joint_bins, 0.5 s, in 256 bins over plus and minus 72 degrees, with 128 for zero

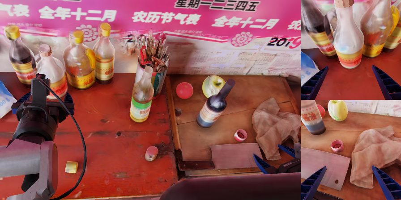R joints 29 -16 -18 -109 104 -42 26, 296 -334 33, 79 23 -56, 28 -96 -1, 102. L joints 3 25 9 -103 -149 -33 -81, 479 358 99, 88 -3 -47, -3 -100 0, 95. Camera 9 218 825, 52 -19 -83, -10 -98 16

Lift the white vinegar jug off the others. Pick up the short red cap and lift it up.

123 136 138 126 142 138 133 255 128 128 128 128 128 128 128 240
